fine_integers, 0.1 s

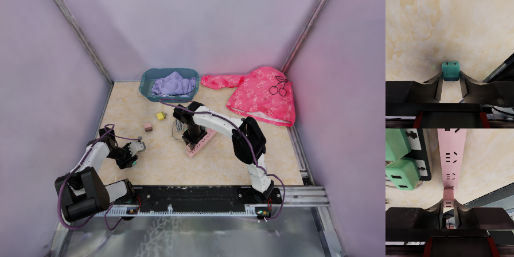R 232 14 77, -3 -5 -100, -69 -72 6, 27. L 170 337 23, 15 -30 -94, -89 -46 0, 41. Camera -107 -21 856, 49 3 -87, 0 -100 -3
23225,1402,7724,28670,-11421,-221,2657,16992,33663,2262,25027,-15228,4328,4103

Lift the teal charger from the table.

23250,1388,7011,28623,-11516,-203,1214,16993,33663,2270,25024,-15236,4332,2660
